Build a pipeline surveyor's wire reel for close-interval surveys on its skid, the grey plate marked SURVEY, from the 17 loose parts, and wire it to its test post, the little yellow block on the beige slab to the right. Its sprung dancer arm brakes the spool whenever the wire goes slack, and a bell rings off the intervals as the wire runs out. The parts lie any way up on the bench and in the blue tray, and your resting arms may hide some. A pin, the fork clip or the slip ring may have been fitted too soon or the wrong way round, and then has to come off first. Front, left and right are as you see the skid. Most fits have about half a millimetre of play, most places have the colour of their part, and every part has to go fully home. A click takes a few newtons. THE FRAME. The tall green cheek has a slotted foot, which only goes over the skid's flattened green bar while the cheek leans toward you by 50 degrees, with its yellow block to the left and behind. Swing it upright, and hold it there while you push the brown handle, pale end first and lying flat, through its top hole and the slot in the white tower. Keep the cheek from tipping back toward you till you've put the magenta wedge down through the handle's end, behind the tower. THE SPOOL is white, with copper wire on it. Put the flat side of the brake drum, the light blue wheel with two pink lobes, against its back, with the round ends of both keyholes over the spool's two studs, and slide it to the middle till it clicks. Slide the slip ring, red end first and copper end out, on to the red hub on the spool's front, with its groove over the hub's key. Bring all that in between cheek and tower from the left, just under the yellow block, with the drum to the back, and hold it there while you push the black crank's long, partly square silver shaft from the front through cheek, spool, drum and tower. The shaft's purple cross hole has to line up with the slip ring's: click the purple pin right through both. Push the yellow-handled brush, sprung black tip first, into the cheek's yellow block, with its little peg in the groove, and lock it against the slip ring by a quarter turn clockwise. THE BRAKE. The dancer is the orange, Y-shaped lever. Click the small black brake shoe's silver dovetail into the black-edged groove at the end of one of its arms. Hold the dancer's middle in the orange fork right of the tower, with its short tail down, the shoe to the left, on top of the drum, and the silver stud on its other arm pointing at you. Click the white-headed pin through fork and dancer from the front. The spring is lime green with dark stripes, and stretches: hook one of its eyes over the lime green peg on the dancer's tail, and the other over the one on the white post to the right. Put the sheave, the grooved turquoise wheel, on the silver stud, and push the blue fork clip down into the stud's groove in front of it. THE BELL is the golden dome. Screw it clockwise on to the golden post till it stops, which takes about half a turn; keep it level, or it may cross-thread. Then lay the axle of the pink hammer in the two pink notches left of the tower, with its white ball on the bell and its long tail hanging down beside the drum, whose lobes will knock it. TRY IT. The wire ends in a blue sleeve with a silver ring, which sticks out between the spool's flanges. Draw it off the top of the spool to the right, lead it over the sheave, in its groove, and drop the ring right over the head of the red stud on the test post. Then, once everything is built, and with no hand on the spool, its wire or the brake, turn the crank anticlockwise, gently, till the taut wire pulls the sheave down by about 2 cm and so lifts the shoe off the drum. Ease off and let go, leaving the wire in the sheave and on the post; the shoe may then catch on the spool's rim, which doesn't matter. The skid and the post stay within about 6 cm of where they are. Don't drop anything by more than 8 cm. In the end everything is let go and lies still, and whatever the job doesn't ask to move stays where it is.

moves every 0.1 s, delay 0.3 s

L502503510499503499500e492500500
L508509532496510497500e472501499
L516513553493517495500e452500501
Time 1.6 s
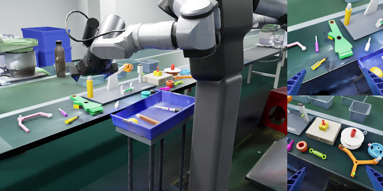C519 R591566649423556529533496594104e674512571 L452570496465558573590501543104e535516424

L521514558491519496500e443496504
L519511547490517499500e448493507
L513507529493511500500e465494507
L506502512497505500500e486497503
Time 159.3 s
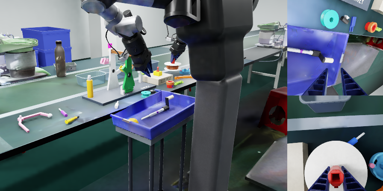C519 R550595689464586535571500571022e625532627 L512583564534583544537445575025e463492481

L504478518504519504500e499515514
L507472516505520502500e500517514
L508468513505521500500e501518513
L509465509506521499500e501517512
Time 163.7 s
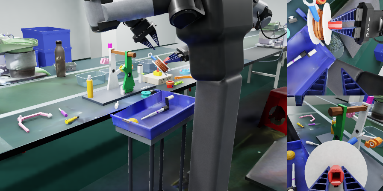C519 R531570588405522477474488596022e653516618 L519553573559576528576436513025e464508494

R501499497
hold
hold
hold
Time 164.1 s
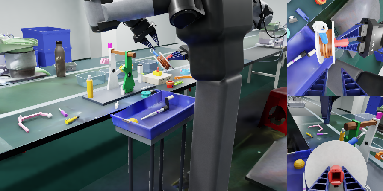C519 R532567582405517475473487595022e653516618 L519553573559576528576436513025e464508494

L502504502500500500494
L505508503500500500494
L504507502
L504507501
L504507503
L505507502
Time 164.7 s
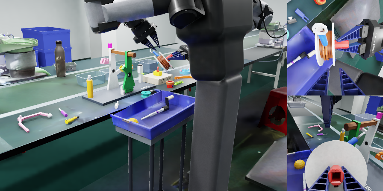C519 R532566582405517475473487595022e653516618 L521554574559576528576436513020e464509495

L504506502
L504507501
L504506501
L504505501
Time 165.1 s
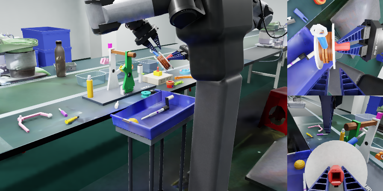C519 R532566582405517475473487595022e653516618 L522557575559576528576436513020e464511496

L503505501
L503505501
L503504501
L503504501
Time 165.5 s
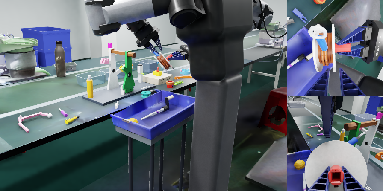C519 R532566582405517475473487595022e653516618 L524559575559576528576436513020e465512496

L502504501
L502504501
L502503501
L502503500
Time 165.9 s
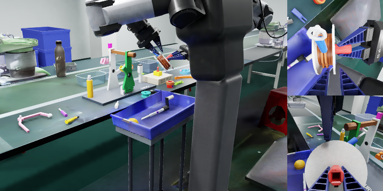C519 R532566582405517475473487595022e653516618 L525560576559576528576436513020e465512497

L502503500
L502504501
L502504501
L502504501
